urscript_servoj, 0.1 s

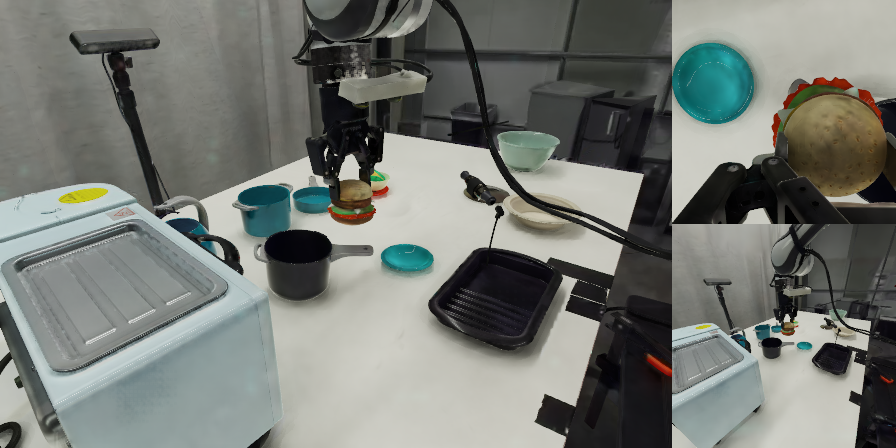R joints 0 24 -5 -100 6 118 11, 622 -31 172, -12 7 -99, 31 95 3, 61. Camera 294 502 435, 50 -74 -46, -84 -55 -3
servoj([-0.0005, 0.4174, -0.0815, -1.7503, 0.1063, 2.0552, 0.1877])
rq_move(78)

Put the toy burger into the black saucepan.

servoj([0.0648, 0.5791, -0.0693, -1.4955, 0.0816, 1.9540, 0.3096])
rq_move(196)
